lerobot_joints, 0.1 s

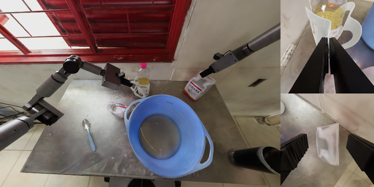R joints 65 26 -29 -90 103 70 15, 686 -335 213, 29 19 -94, 56 -83 0, 72. L joints 14 64 -62 -91 -69 70 20, 663 93 118, 10 -76 -64, -98 -19 7, 3. Base. Head 3 57. Camera 297 1 580, 54 5 -84, 5 -100 -2
{"right_j1.pos": 65.3, "right_j2.pos": 26.0, "right_j3.pos": -29.0, "right_j4.pos": -90.1, "right_j5.pos": 102.7, "right_j6.pos": 69.6, "right_j7.pos": 15.2, "right_grip.pos": 99, "left_j1.pos": 14.1, "left_j2.pos": 63.6, "left_j3.pos": -61.8, "left_j4.pos": -90.9, "left_j5.pos": -69.1, "left_j6.pos": 69.7, "left_j7.pos": 20.1, "left_grip.pos": 4, "forward.pos": 0.0, "left.pos": 0.0, "turn_left.pos": 0.0, "pan.pos": 2.9, "tilt.pos": 57.3}

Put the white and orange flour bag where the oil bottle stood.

{"right_j1.pos": 65.0, "right_j2.pos": 26.0, "right_j3.pos": -29.1, "right_j4.pos": -90.3, "right_j5.pos": 102.5, "right_j6.pos": 68.9, "right_j7.pos": 15.2, "right_grip.pos": 100, "left_j1.pos": 14.1, "left_j2.pos": 63.6, "left_j3.pos": -61.8, "left_j4.pos": -90.9, "left_j5.pos": -69.1, "left_j6.pos": 69.7, "left_j7.pos": 20.1, "left_grip.pos": 0, "forward.pos": 0.0, "left.pos": 0.0, "turn_left.pos": 0.0, "pan.pos": 2.7, "tilt.pos": 57.1}
